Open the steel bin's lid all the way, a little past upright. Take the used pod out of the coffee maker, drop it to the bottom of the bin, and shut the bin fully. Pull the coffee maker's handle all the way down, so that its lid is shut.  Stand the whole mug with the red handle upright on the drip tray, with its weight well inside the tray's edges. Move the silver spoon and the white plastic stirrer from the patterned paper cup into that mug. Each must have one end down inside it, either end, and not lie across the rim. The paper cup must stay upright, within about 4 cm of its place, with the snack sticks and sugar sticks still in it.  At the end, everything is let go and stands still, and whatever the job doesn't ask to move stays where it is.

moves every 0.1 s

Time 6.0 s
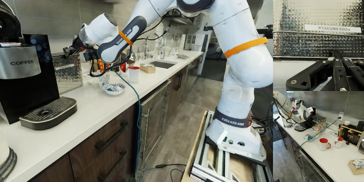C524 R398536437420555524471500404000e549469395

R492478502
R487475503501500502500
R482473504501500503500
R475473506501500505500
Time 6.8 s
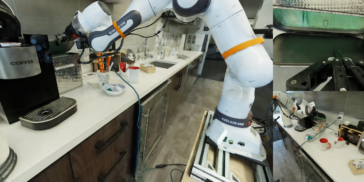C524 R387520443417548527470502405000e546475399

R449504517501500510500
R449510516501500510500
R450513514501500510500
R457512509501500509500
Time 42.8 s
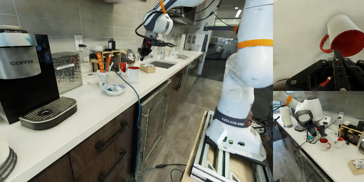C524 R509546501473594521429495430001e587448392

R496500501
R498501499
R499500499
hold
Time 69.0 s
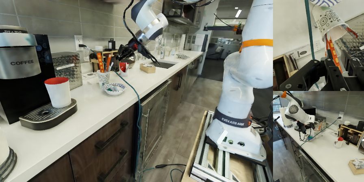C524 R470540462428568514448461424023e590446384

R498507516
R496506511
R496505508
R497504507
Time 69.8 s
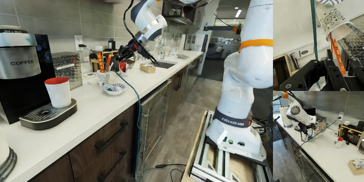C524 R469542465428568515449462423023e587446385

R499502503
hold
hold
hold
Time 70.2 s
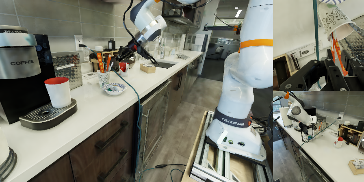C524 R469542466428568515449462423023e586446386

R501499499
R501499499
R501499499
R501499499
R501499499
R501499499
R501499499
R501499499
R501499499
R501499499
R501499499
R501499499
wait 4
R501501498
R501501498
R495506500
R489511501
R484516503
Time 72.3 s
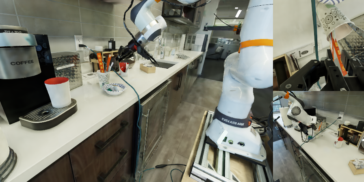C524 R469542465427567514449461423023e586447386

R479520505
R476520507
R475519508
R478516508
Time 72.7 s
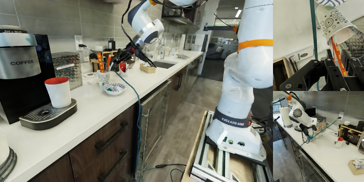C524 R465547465428568513449461423023e582448387

R481512508
R485508507
R488506506
R490504505
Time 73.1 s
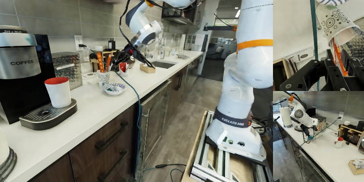C524 R464548466428568514449461423023e579449387

R491504505
R491504504
R491504504
R492504504
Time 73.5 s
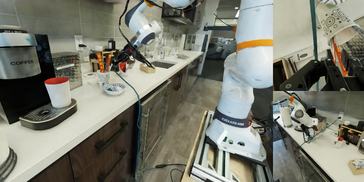C524 R462549466428568514449461423023e578449388

R495504503
R497503503
R500501502
hold
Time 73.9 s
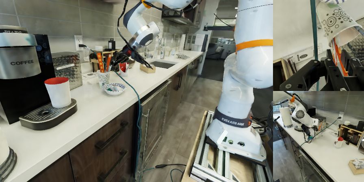C524 R461550467428568514449462423023e576450388

R502498501
R502498500
R502498500
R503498500
R503498500
R502498500
R502498500
R502498499
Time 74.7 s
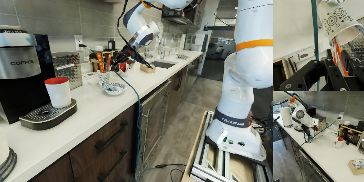C524 R461550467428568515449462423023e576450388

R502499499
R501499498
R501500498
R502501498
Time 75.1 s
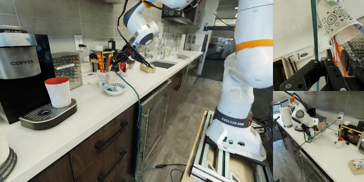C524 R461549467428568515449462423023e576450388

R502501498
R502501499
hold
hold
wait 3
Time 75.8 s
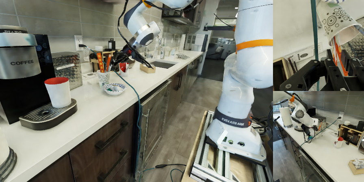C524 R461549467428568515449462423023e576450388

R500501500500499500478
R500501500500499500478
R500501500500499500481
R499500500500499500491
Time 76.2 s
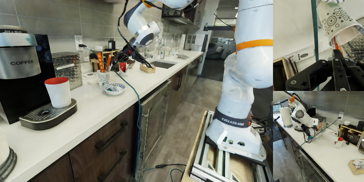C524 R461549467428568515449462423002e576450388

R499500499
hold
hold
hold
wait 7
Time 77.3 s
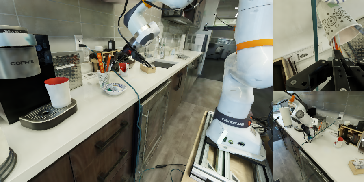C524 R461549467428568514449462422002e576450388

hold
hold
R502496501
R504491502
R506485503
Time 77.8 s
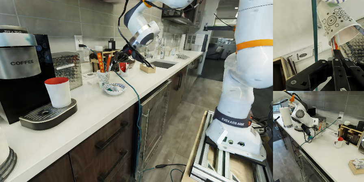C524 R461548467428568514450463421002e577450388

R508480504
R511475504
R514472504
R516470504
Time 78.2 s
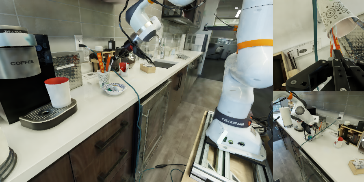C524 R463542469428568514451464421002e581448387

R517469503
R518468503
R518468503
R518468503
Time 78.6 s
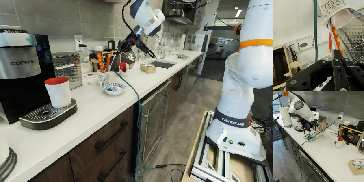C524 R467532470428568514451464421002e588446386

R517468503
R518466504
R518465504
R519460502498501500499
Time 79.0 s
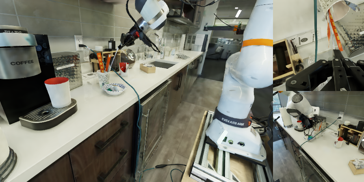C524 R471522472428568514451464421002e595445384

R519455500499500500499
R509458479501493497499
R498463458504486494499
R485468435506479491499
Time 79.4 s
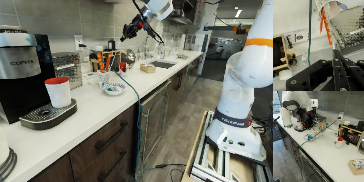C524 R474511465430571509458469415002e603444381

R477472422508474489499
R470475419508475489499
R466477421507477490499
R457482425505484492499
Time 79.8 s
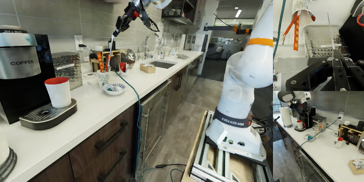C524 R467504439439579497480482404002e606443377

R450486427504488494499
R442490430502494497499
R436494432
R431497434
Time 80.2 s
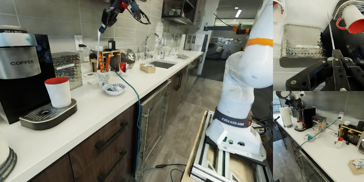C524 R454501416443582494489486402002e602443375

R427497435
R424497435499503502499
R422497434498503503499
R430500443498503503499
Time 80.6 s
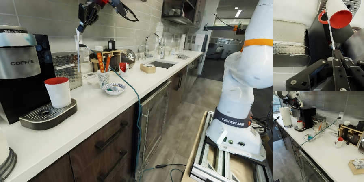C524 R438502394445583495489487401002e591445375

R439503453498503504499
R453504468498503504499
R463503478498503504499
R473500488498502503499
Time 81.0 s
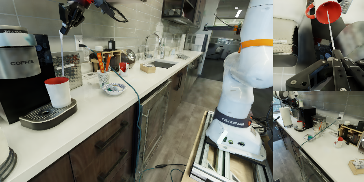C524 R428505384445583495489487402002e583446376

R479497493498502503499
R482495495498502504499
R485495496498502503499
R485496496498502503499
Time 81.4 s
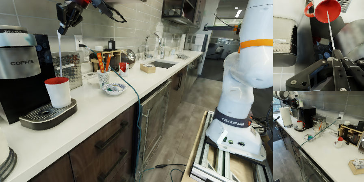C524 R427504384444583495489486402002e581447376

R486496496498502503499
R487497496499502503499
R490499497
R494500499
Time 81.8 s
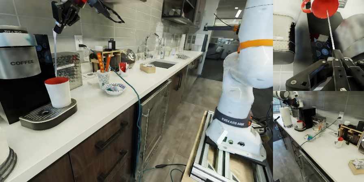C524 R424504382442581495487485402002e580447376

R498500501
R501499503
R502499502
R502499501
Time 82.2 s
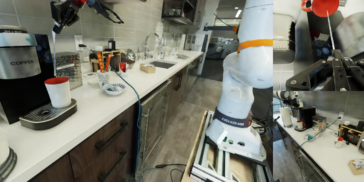C524 R423504383442581495487485402002e579448376

R502499500
R502500499
R502500499
R503500500
R503500500
R503500500
R503500500
R503500500
R503500500
R502500500
R502501500
R502501500
R502502500
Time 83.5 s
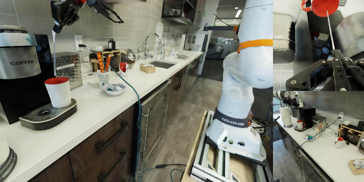C524 R423503383442581495487485402002e579447376

R502501500
hold
hold
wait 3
R499516500
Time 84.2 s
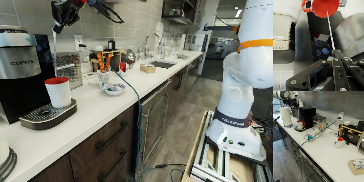C524 R424504383442581495487485402002e580447376

R499532500
R498545500
R497553500
R495554499
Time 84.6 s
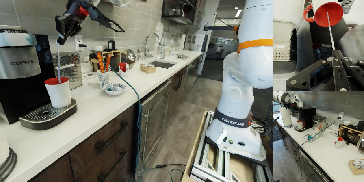C524 R425516383443582496486485402002e579448376

R493552498
R493544497
R492537496
R492525496499498502499
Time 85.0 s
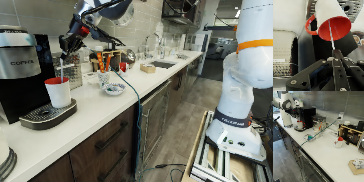C524 R425529384443582497485486402002e575449377

R492517496499498502499
R492508496499498502499
R493503496499498502499
R493501495498498502499
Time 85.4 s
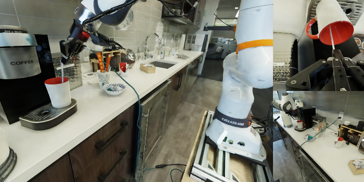C524 R425532384443582497486486402002e574450377

R493501495498498502499
R493501496498499502499
R493501496
R493501498
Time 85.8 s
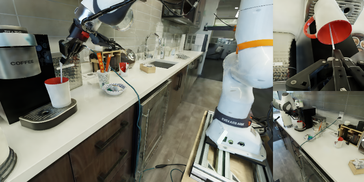C524 R425532383443582495486485402002e574450377

R495502499
R496501501
R497500501
R497498501
